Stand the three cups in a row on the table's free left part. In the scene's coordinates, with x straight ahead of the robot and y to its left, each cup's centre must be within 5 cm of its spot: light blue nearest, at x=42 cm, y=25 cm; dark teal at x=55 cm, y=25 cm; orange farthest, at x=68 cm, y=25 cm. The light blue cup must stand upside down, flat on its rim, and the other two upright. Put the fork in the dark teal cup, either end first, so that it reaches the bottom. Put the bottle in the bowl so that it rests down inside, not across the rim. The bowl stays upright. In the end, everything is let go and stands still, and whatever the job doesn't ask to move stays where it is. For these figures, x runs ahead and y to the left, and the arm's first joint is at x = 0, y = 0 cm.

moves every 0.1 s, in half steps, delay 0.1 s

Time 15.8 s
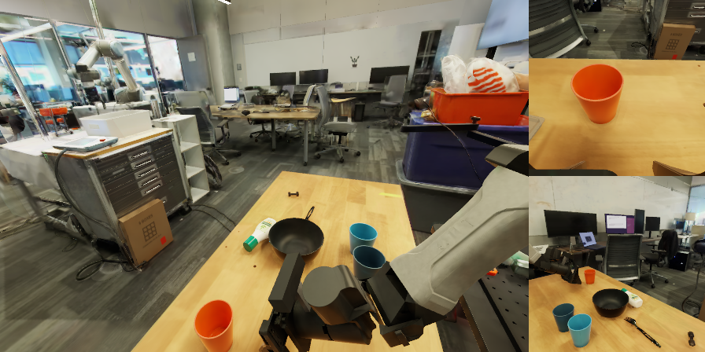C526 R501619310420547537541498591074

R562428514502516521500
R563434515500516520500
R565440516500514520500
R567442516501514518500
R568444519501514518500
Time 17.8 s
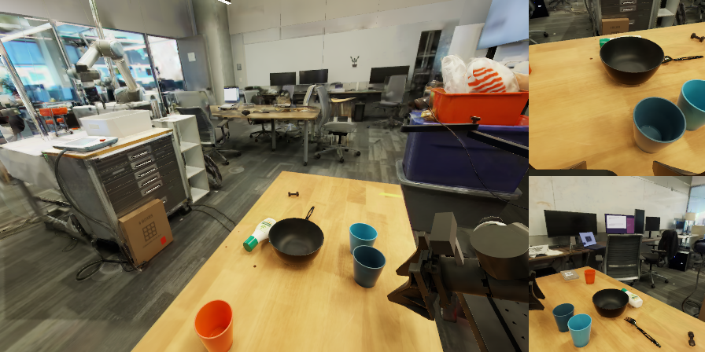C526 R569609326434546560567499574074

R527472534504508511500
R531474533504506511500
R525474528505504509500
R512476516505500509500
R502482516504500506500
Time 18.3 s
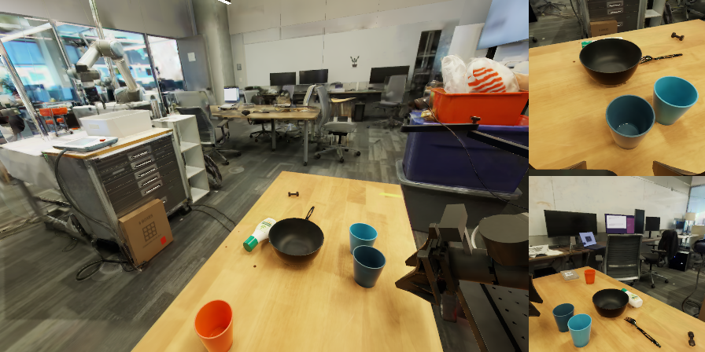C526 R575609331437545563570500571074

R497484516504500506500
R497488521504500506500
R496490520505500504500
R496494520
R496496520504500502500
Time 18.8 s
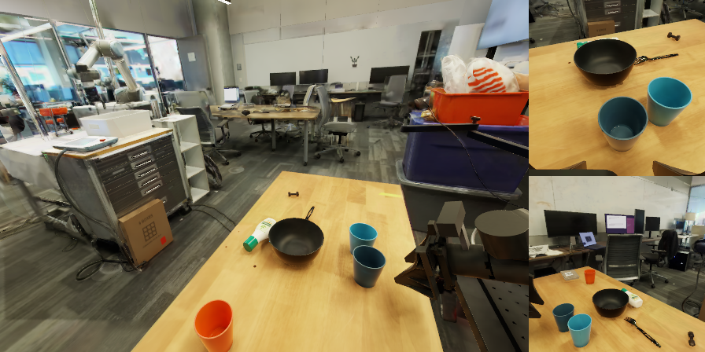C526 R576609333438546563571500570074

R493490516
R491486511504500506500
R488482508506498507500
R489484506506498507500
R490484507504498506500
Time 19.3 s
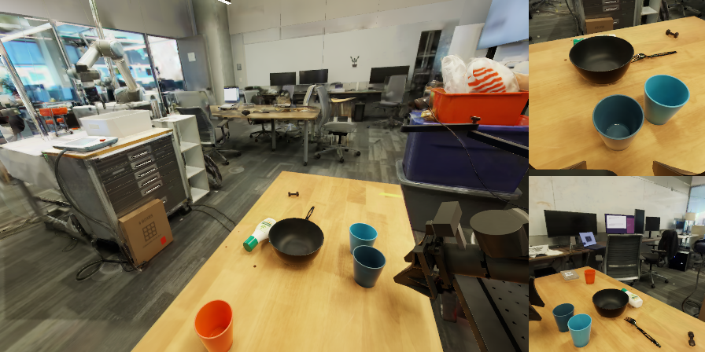C526 R576610335438546564571499570074

R490484507504500506500
R493486506505500504500
R493486506
R494490504
R497492503
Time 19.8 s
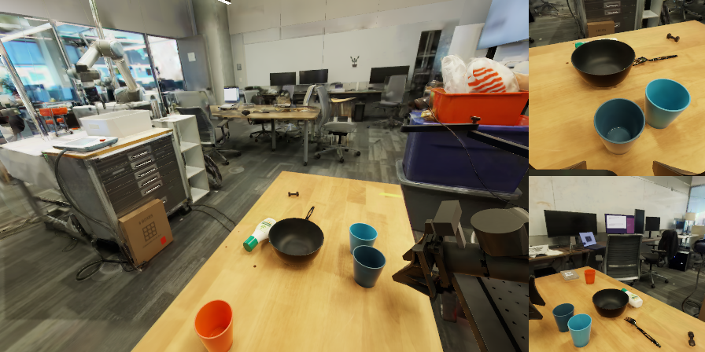C526 R575609335437545564571499571074

R498494504
R499496502
hold
hold
hold
hold
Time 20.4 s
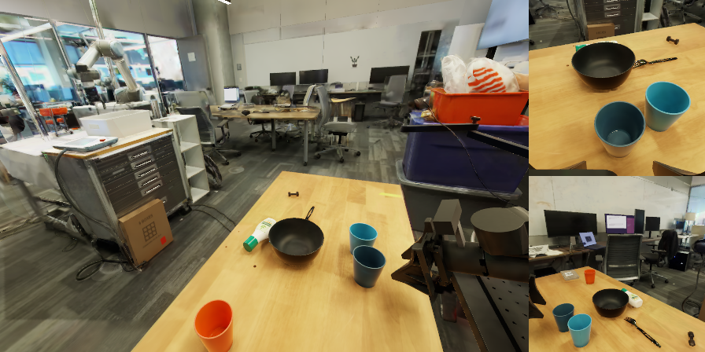C526 R575608335437543564571499570074

hold
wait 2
R493516506
R484532512
R475552522
R475564528
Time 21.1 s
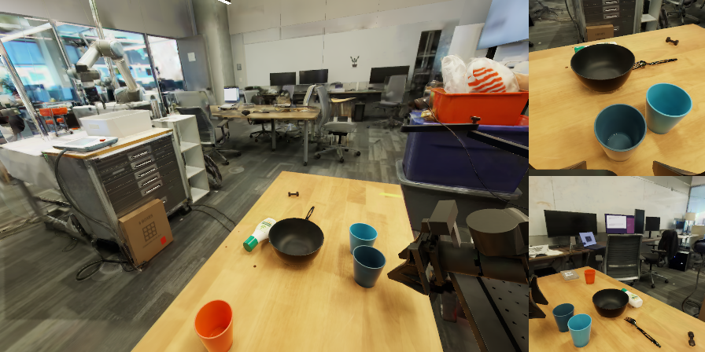C526 R572614338439545565572498569074

R470558528
R465546526501496507500
R468530519500494509500
R472524514501494507500
R479522513500494504500
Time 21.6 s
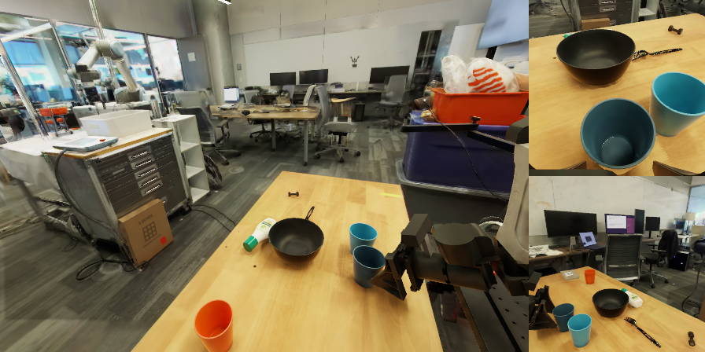C526 R568622343439544566573499569074

R483524510
R490526509
R496528505
R499524502
R500526500
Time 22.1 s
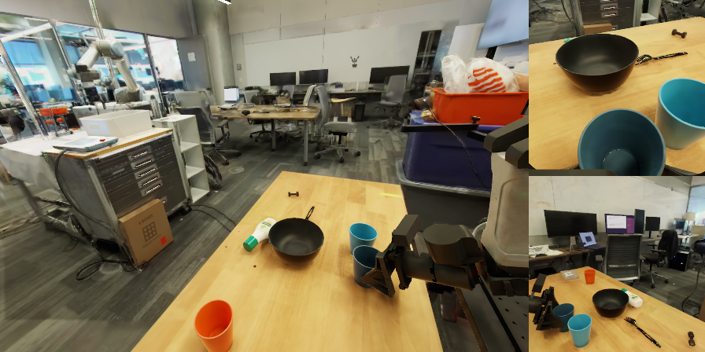C526 R564624346437542566572500569074

R499526502
R498528504
R501526503497498497500
R505522498497496497500
R506520496497496497500
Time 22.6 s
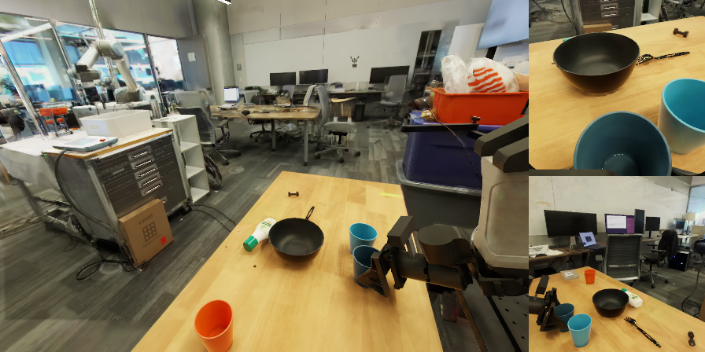C526 R563625347437541566572500569074

R509520495498496495500
R509520495496496494500
R509520495496498494500
R509518495
R507514494
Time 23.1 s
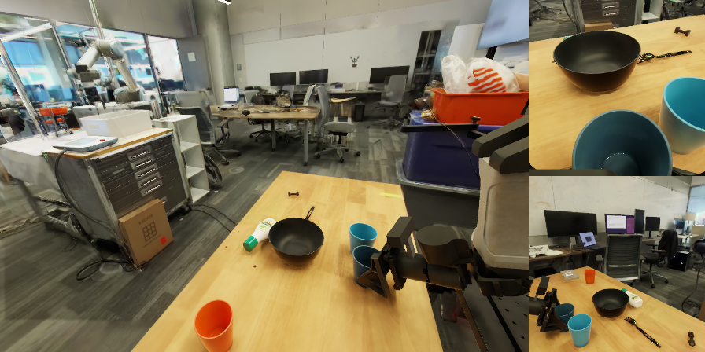C526 R563627347437543565572500570074

R503508497
R503504499
hold
hold
hold
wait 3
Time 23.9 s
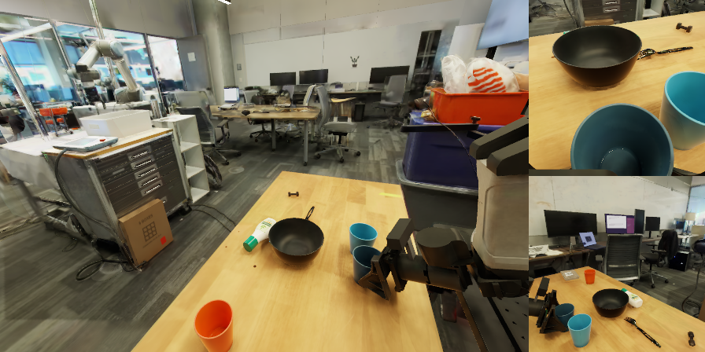C526 R564627346437544564571500570074

hold
hold
hold
R500498500501500503494
R500498500501500503494
R500498500501500503488
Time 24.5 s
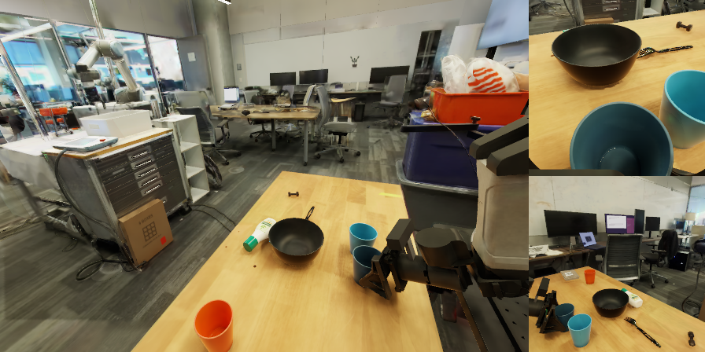C526 R564628346437544564571499570066

R498498499501500503488
R498496499501500503488
R500496500502500501488
R500498500502500501488
R500498500502500501494
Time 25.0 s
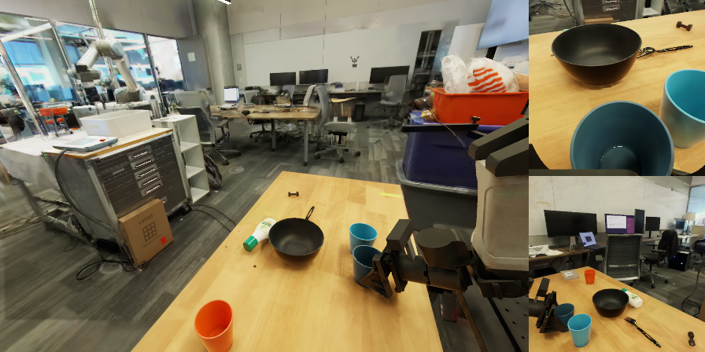C526 R564628346437544564571499570061

R500498500500500500494
R493464501502500505494
R484432502503500508504
R465418489503500508500
R447416477501500507500
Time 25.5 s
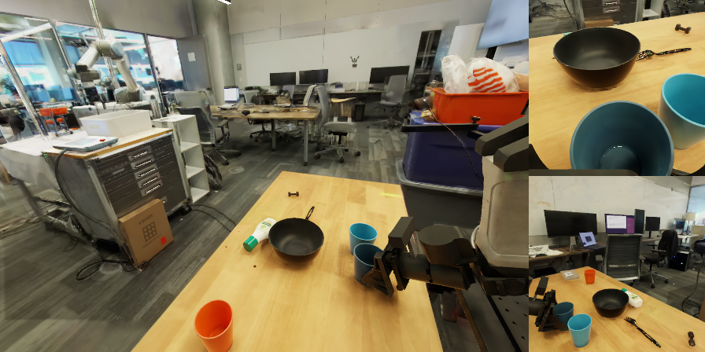C526 R563621347436541565572501570061

R440446458
R438472447495500496500
R445490447495504491500
R447494451495506491500
R448498453495508491500
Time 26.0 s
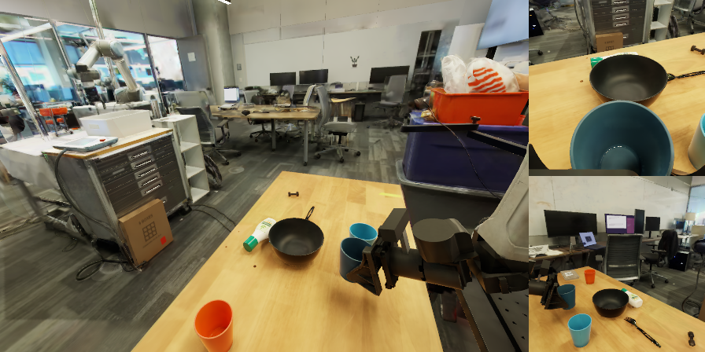C526 R549613337433539563569502572061

R449506451496508489500
R449514451496506489500
R452524450497506486500
R454526451497506486500
R452520450499506488500
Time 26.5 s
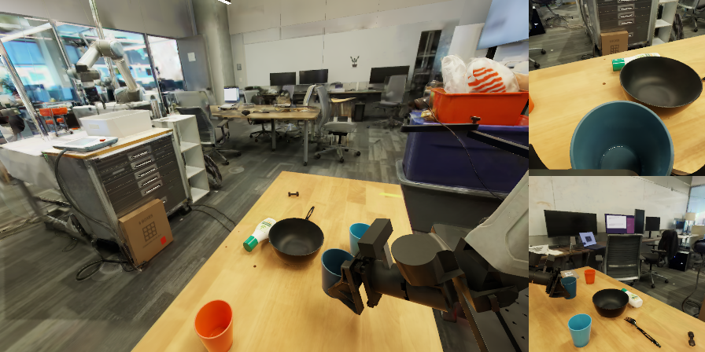C526 R535613327434541563570501572061

R447512451500506491500
R446510450499506493500
R446512450499506493500
R446514450500506491500
R447516451500504491500
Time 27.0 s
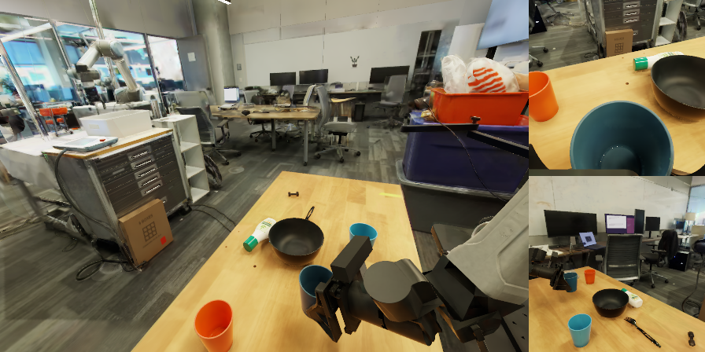C526 R521613317435541564570502571061

R448518449500504491500
R450520450500504491500
R448522449501504492500
R448526449501504492500
R454528451501504492500
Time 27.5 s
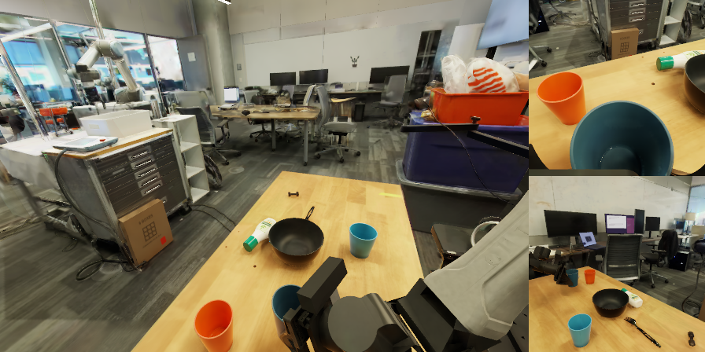C526 R507616307435541564570502571061

R473526466502504490500
R483528473502504490500
R489530480501504492500
R487530481501504494500
R487528479501502494500
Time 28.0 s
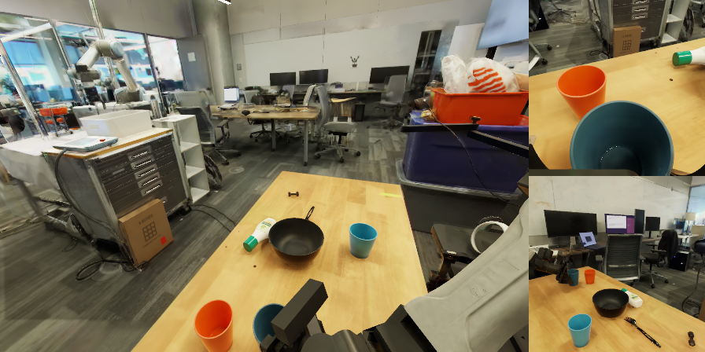C526 R500621302436542564571501570061

R493518482501502494500
R497516486
R500514489
R500518489
R500522489
